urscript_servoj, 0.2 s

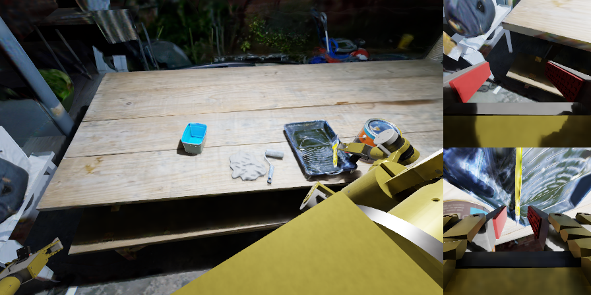R joints -81 89 -23 100 18 -70 -19, 338 -836 102, 59 -35 -72, 69 68 24, 35. L joints -79 -90 106 -100 21 45 -22, 560 425 52, 73 2 -68, 0 -100 -3, 83. Torso joints 295. Base. Head -30 48. Camera 54 -33 859, 57 -31 -76, -48 -88 0
servoj([-1.4086, 1.5608, -0.4100, 1.7524, 0.3175, -1.2132, -0.3314]) # right
rq_move(148) # right
servoj([-1.3746, -1.5702, 1.8418, -1.7374, 0.3620, 0.7776, -0.3888]) # left
rq_move(0) # left
set_torso([0.295])
set_base([0.000, 0.000, 0.0000])
set_head([-0.5202, 0.8352])

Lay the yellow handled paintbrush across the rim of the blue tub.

servoj([-1.4086, 1.5660, -0.4100, 1.7318, 0.3175, -1.1900, -0.3377]) # right
rq_move(145) # right
set_base([0.000, 0.000, -0.0007])
